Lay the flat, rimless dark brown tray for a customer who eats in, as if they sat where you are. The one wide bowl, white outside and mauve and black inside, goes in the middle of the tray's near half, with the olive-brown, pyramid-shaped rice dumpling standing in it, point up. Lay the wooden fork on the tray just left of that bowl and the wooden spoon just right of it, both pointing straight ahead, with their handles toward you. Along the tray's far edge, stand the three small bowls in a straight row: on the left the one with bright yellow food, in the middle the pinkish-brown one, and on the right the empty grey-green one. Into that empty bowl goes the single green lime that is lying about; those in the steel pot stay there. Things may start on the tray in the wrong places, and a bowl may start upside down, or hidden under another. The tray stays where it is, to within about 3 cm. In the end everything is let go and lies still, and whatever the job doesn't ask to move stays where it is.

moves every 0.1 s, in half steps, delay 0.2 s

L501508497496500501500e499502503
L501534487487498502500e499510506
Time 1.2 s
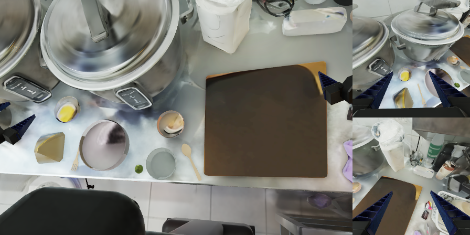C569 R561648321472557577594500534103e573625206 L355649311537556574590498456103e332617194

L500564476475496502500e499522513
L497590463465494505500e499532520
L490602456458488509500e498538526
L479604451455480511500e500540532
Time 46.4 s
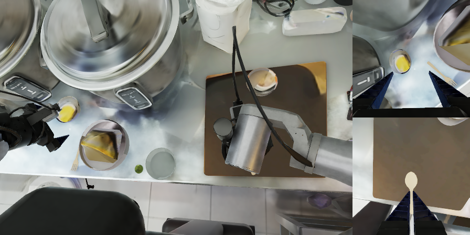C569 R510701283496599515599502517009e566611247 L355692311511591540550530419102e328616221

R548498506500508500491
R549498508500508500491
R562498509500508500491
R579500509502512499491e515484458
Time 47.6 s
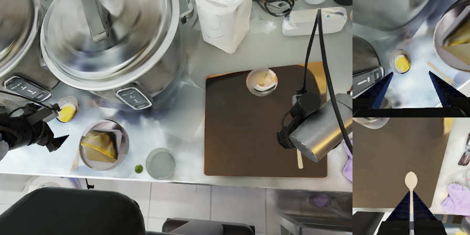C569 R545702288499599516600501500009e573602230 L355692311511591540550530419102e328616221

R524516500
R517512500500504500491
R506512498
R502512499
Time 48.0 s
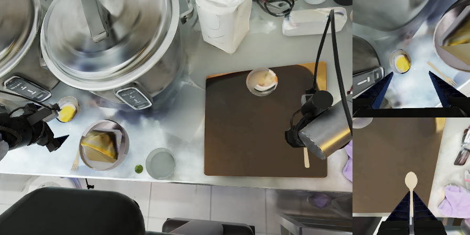C569 R550706288499599517600501497009e573603230 L355692311511591540550530419102e328616221

R500514500
R500514500
R500514500
R502510499
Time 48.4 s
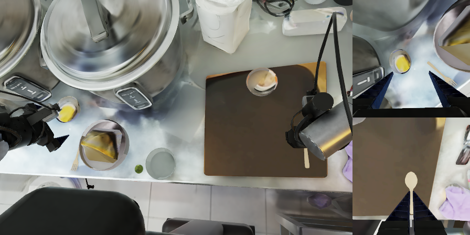C569 R550708288499599517600501496009e573604230 L355692311511591540550530419102e328616221

R502504499
hold
hold
hold
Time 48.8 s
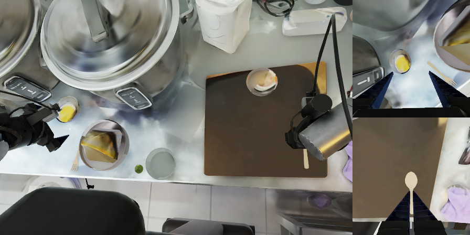C569 R550709288499599517600501496009e573605230 L355692311511591540550530419102e328616221

R501500502500500500514
R500500500500500500511
R500500500500500500508
hold
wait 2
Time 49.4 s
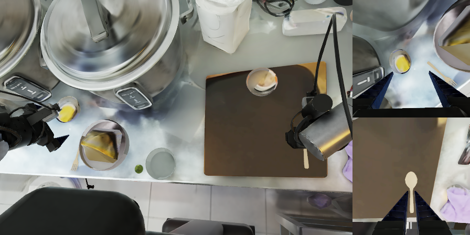C569 R550709288500599517600501496019e573604230 L355692311511591540550530419102e328616221

R499480498
R499460496
R486436497501514504538
R473424496498528508538
R453442498498530508525
R438468498498526508507
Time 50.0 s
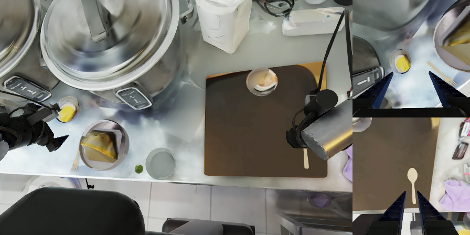C569 R547698286498599515599505485051e573600229 L355692311511591540550530419102e328616221

R436484495497520507500
R436490495497518507500
R430494492497520507500
R427496492497520507500
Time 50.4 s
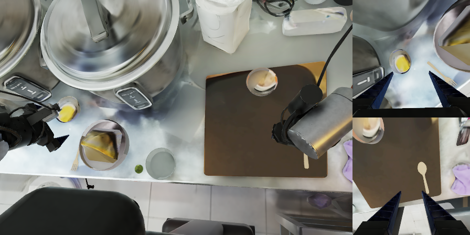C569 R533694285495599514593510464057e572600231 L355692311511591540550530419102e328616221

R452496496499510503500
R453498495499512503500
R438498494497520507500
R424498491496518508500e490540531
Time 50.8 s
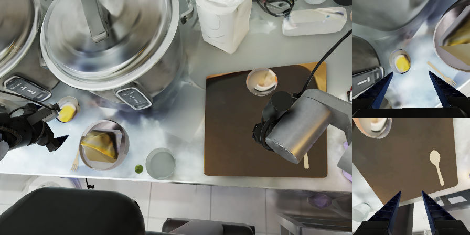C569 R523694284494599513588512453057e571603235 L355692311511591540550530419102e328616221

R452498496498512504500e493532522
R451498495498512504500
R439498493498520504500
R426498490497520507500
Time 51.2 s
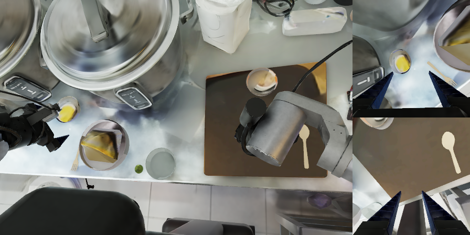C569 R509693282491599512579514440057e569610242 L355692311511591540550530419102e328616221

R451500492498512504500
R452500494498512504500
R439500493496518505500
R427498489496520505500
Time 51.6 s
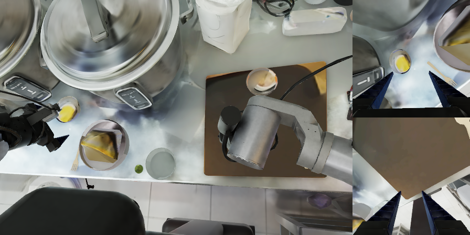C569 R499693281489599511571515431057e565614247 L355692311511591540550530419102e328616221

R452498494497512502500e473532528
R452500494497512502500e472534526
R439500495496520505500
R427498492496520505500
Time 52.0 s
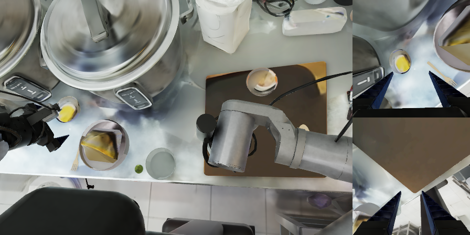C569 R485693279487599509560515421057e558621255 L355692311511591540550530419102e328616221

R453500495497514502500
R453500495498512504500
R441500494496520505500
R428500490493520504500
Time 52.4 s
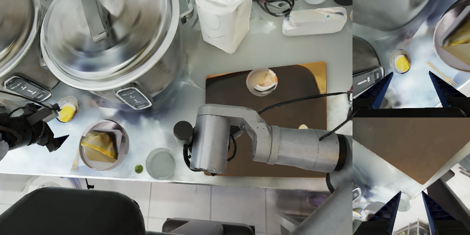C569 R474693278486599509550515415057e551626261 L355692311511591540550530419102e328616221

R453500495497512502500
R453500495497514502500
R441500494495520503500
R430500492493520504500
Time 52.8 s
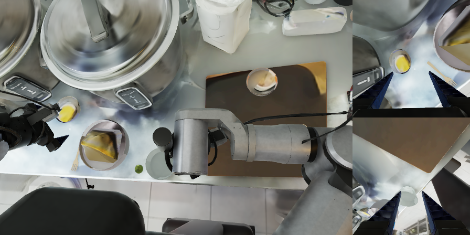C569 R462693276484598507538513408057e542630266 L355692311511591540550530419102e328616221

R455500494497514502500
R453500495497514502500
R441500494495520503500
R430500492493520504500
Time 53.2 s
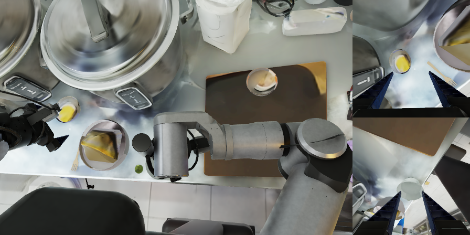C569 R448693275481598506523510403057e531634270 L355692311511591540550530419102e328616221

R455502494497512502500
R456504496497514502500
R451504495494518502500
R451504495494516502500
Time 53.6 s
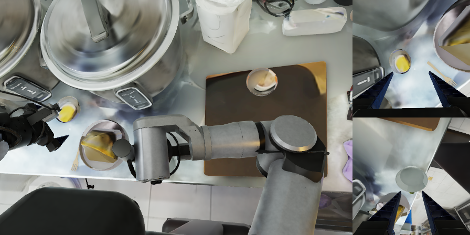C569 R437693273479598504510507401057e521637272 L355692311511591540550530419102e328616221

R463504499497512502500
R472502497498510501500
R477506498498510501500e482494505
R483510500497508499500e486492505
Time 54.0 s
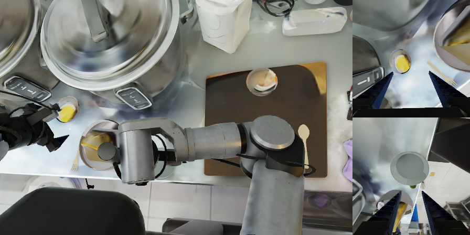C569 R430694272478597504502504400057e515638273 L355692311511591540550530419102e328616221

R487510499497506499500
R487506499498506501500
R490506500
R489508498498504501500
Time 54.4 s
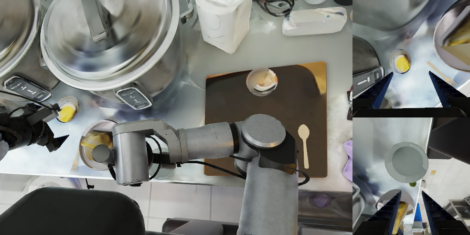C569 R427695272477597503497503400057e512638273 L355692311511591540550530419102e328616221

R489508498497506502500
R492506498
R497504499
Re498492504
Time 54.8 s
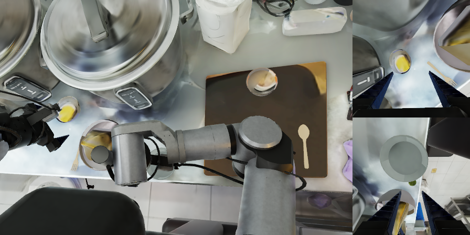C569 R424697272476597503494501400057e511639273 L355692311511591540550530419102e328616221

Re499492506
hold
hold
hold
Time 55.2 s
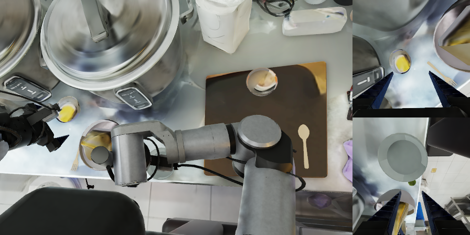C569 R424697272476597502494501400057e511639273 L355692311511591540550530419102e328616221

R496520501
R490540500
R485558496
R484562494
R489550495
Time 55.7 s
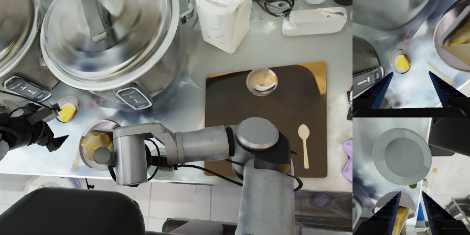C569 R422705272476597503494501400057e510641272 L355692311511591540550530419102e328616221

R492536496
R494516499500500500460
R498506497499500498460
R497500499500500500460
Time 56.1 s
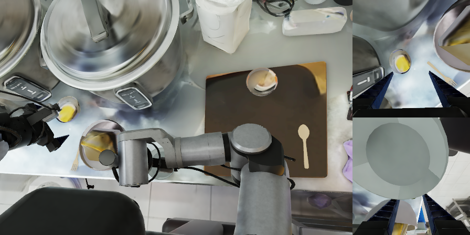C569 R421711272477597503493501400036e508644270 L355692311511591540550530419102e328616221

R499500498500500500472
R499500498500500500473
R499500498500500500474
R499500498500500500474
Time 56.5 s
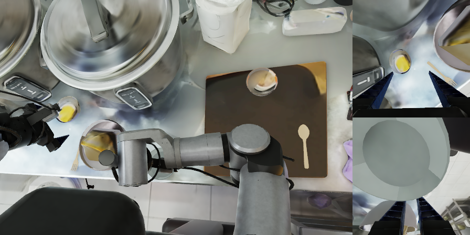C569 R421711271477597502493501400026e507643271 L355692311511591540550530419102e328616221

R500482500
R500464500502498499490
R508434504503490491490
R519412507502482482490
R535428513503480483490
R554458516504482485490
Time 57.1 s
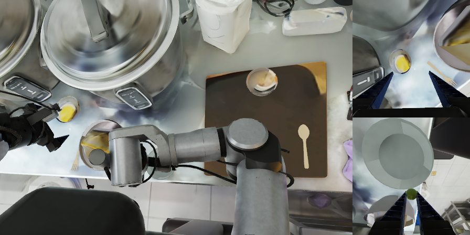C569 R423700271484599501501501400026e506638274 L355692311511591540550530419102e328616221

R561476515503486486490e527450518
R557490512501486487490e530456516
R561506515501486487490
R556510511500490490490
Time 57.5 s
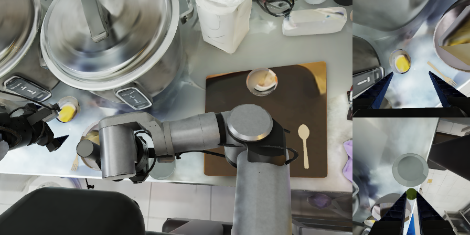C569 R436694274495600501514502401026e509629277 L355692311511591540550530419102e328616221

R535506505500494493490
R516516502e507490503
R506526501501498497490e501494502
R507528503
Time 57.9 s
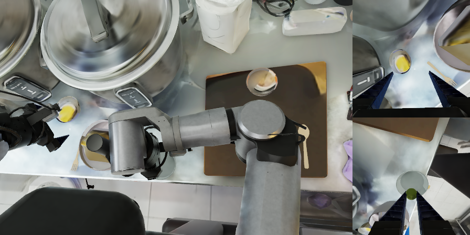C569 R442697275500600501519501402026e512627278 L355692311511591540550530419102e328616221

R504522502
R503516501499498498490
R502512499
R499512498
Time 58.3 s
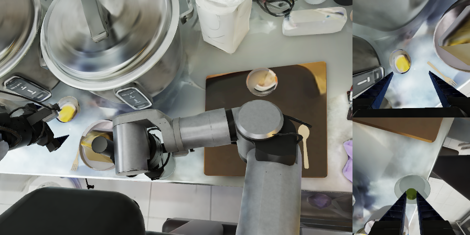C569 R443701275501600502520501402026e512627278 L355692311511591540550530419102e328616221

R500514500
R500514500
R500514500
R500508500
